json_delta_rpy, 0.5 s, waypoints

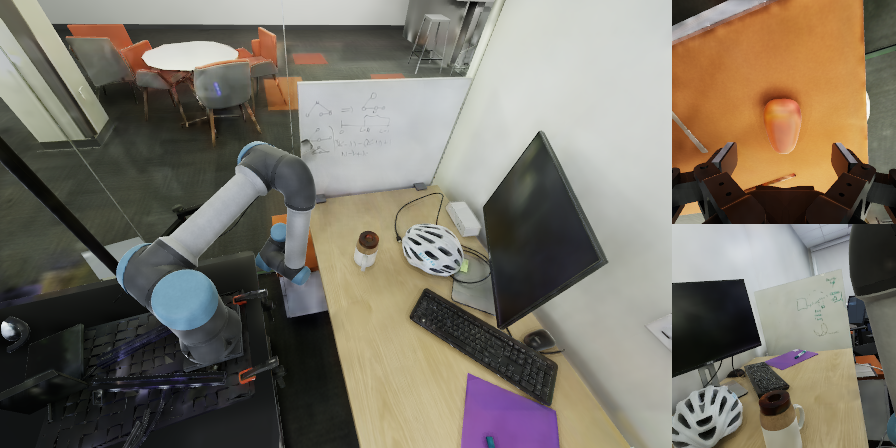R 293 484 -144, 20 43 -88, -91 41 0, 85. Camera 199 -349 913, 24 63 -74, 95 -30 5

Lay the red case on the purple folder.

{"arm": {"position": {"x": 2.0, "y": -4.8, "z": -3.7}, "rotation": {"roll": 1.6, "pitch": -0.5, "yaw": -2.7}}}
